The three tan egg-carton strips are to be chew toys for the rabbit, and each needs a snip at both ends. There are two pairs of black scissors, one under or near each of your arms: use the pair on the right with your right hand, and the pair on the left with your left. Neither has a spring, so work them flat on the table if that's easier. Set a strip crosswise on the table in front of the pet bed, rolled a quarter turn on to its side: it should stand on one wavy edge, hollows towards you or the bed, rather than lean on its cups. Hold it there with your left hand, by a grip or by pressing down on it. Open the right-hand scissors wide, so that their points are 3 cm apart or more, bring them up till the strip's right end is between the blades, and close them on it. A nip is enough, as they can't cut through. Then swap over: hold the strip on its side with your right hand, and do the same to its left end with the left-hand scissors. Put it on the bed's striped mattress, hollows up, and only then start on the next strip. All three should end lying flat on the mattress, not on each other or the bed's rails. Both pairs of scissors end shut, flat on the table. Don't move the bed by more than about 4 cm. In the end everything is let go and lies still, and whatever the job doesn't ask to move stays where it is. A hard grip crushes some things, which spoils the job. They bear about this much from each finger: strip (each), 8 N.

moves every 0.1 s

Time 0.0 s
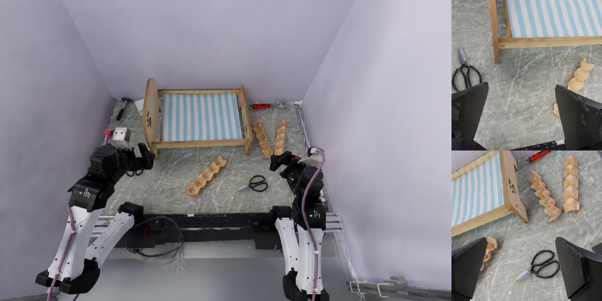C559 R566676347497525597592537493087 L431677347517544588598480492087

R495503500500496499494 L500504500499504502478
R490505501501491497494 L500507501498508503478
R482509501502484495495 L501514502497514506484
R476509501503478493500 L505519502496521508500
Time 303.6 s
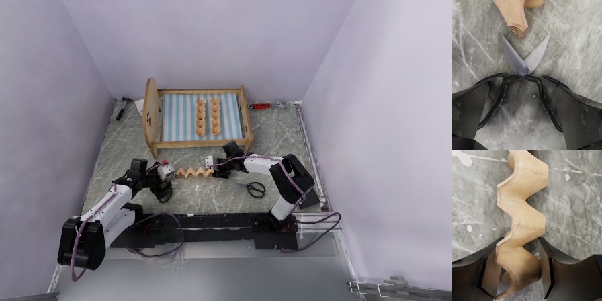C559 R498740359431573504487483598043 L443741341555572541558501419086

L505499506501496498500
L503499505501497498500
L503499503
L503499503
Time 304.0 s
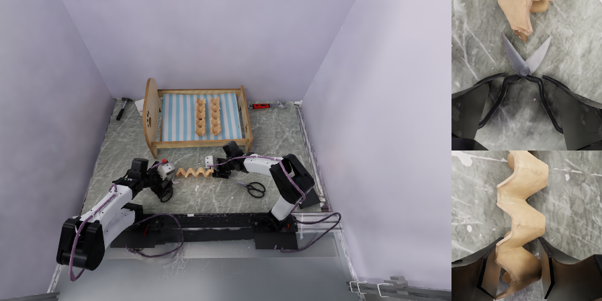C559 R498740359431573504487483598043 L443741342555572543561500421086

L502499502
L502499502
L502499502
L502499501
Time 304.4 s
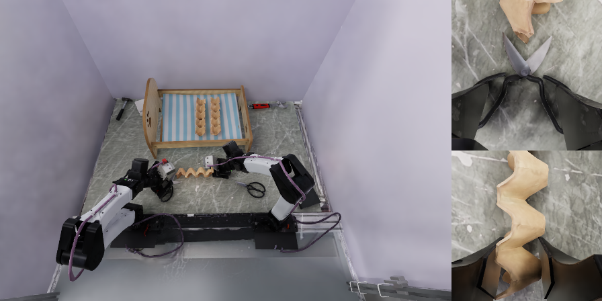C559 R498740359431573504487483598043 L444741342555572544562501421086

hold
hold
L501501500
L501504500
L501504500501501500494
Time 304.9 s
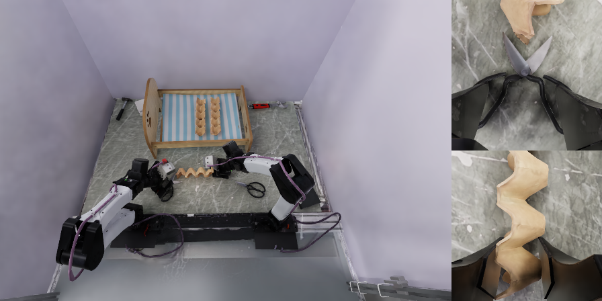C559 R498740359431573504487483598043 L444741343555571544562501421085

L501504499500501500494
L500504498500501501488
L498504498499501501488
L498504498499501502488
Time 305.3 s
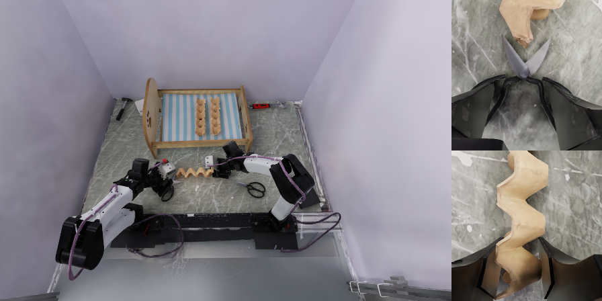C559 R498740359431573504487483598043 L445741343556570545561501421071

L497504498499501502488
L497504497499500502488
L496504497499500502488
L496504496499500502488
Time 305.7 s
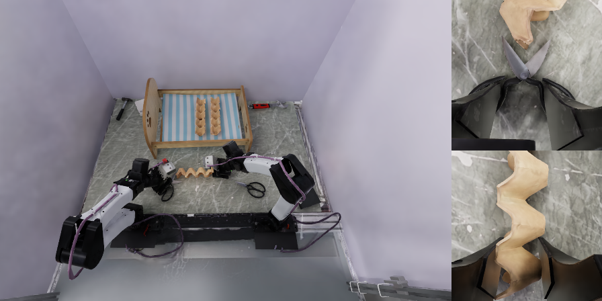C559 R498740359431573504487483598043 L445741344557569545561501421055

L496504496498500502488
L496504496498500502488
L496504496498500503488
L496504497498500503488
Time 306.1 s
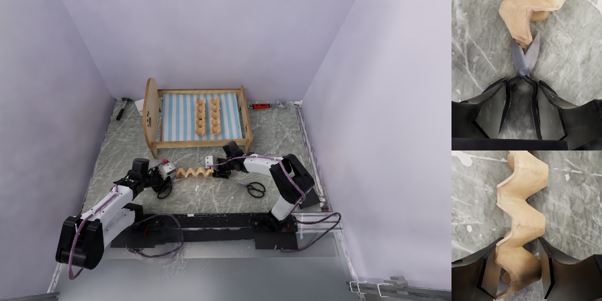C559 R498740359431573504487483598043 L445741343557569544561501421038

L496504497498500502488
L497504497498500502488
L497503497499500502488
L497503497499500502494
